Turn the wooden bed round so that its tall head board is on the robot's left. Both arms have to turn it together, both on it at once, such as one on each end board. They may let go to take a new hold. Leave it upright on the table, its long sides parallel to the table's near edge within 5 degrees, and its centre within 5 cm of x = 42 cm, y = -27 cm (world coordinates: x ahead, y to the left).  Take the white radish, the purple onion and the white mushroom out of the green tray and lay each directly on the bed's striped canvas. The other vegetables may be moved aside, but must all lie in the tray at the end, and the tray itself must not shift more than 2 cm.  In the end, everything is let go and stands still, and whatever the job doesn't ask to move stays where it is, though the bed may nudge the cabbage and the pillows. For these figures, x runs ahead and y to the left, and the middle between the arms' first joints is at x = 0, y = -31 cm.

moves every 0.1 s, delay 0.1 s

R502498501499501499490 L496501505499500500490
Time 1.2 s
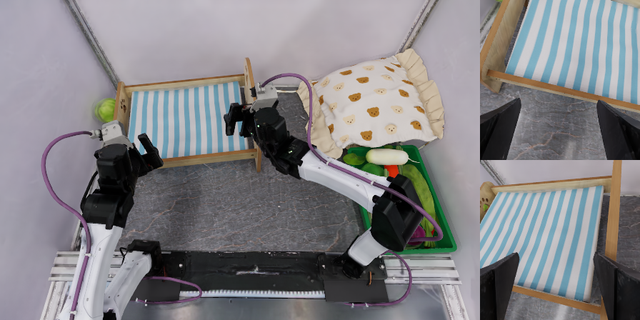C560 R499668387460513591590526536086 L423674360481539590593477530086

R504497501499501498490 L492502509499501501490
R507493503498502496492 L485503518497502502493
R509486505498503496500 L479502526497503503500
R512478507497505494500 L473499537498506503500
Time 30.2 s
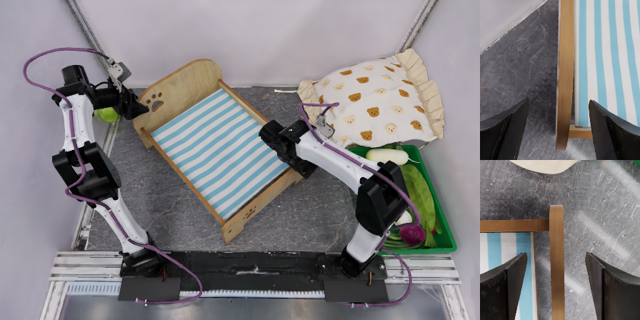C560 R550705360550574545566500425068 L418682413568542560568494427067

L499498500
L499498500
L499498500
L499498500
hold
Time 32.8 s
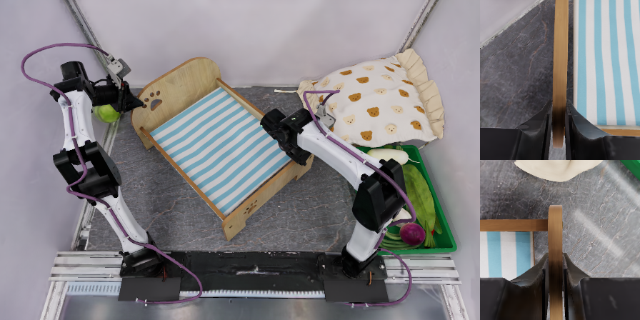C560 R552698365548576543571496429012 L417681411564546561572491431012

R505483541505484501490 L492459464507484500490
R503485547506483501490 L494460467508484500490
R505484553507482500490 L496464466509483499490
R503483557506481501490 L499462464509482499490
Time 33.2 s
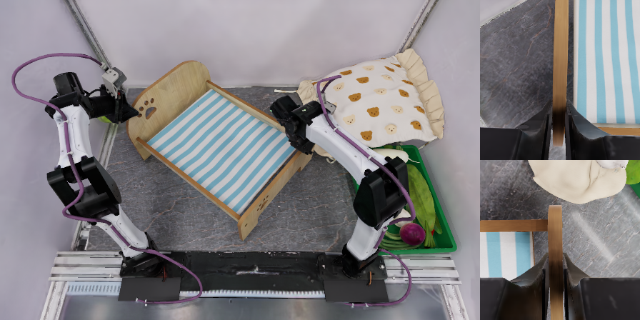C560 R554699376540578548580496440012 L414680401554549569582491443012

R502483559507480501490 L501463463510481499490
R501482561507479501490 L503464463510480499490
R500481548508484501490 L503464475510486499490
R498479549509483501490 L507464476511486499490
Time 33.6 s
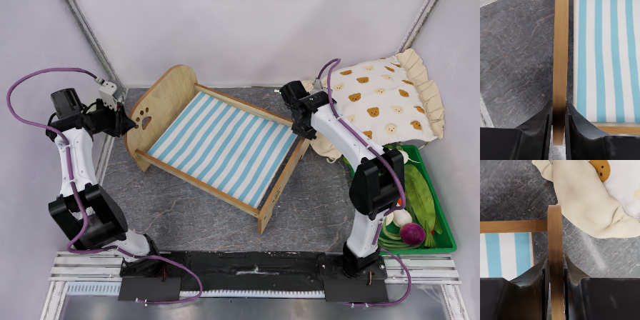C560 R555700390530580552589496455013 L413680389539551577591493458012

R499478551510483501490 L510465476511485499490
R501476560510480501490 L515467470512482498490
R501476563509478501490 L520465466511480499490
R501475565510478501490 L524466468512480499490
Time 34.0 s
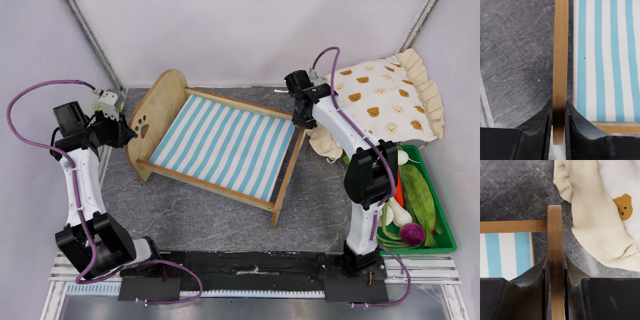C560 R555702402520581555595497469013 L415679379526552581596494473012

R501474558511481501490 L523467475512482500490
R501472556511481502490 L526468477513483500490
R501470555512481502490 L529469478513483500490
R500467547512485502490 L523469485514486500490
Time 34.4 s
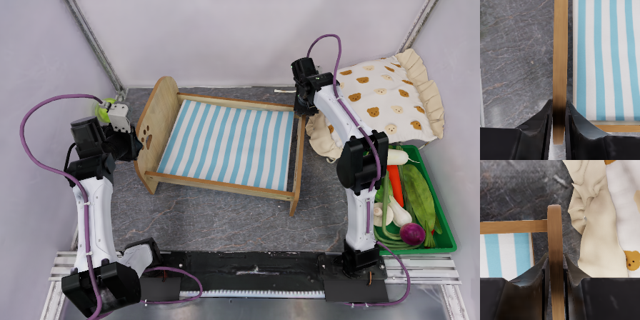C560 R556704416509582556599498486013 L423679369511553584599496490012

R500467540513486502490 L520470487514487500490
R499465536513488502490 L517470490514489500490
R499471531513491502490 L512477496514491500490
R498477525513493503490 L505483501515494500490
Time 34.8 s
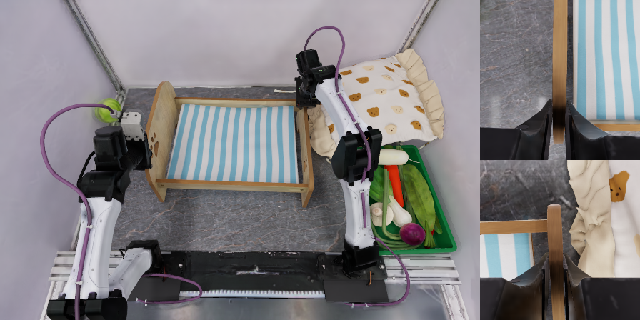C560 R556705424503583556600499497013 L429679363501554584600497500012

R497483519513495503490 L499488506515497500490
R497487518513496503490 L498489509514498500490
R499489517512497502490 L499487511514499500490
R499491517511498501490 L499487511513499500490
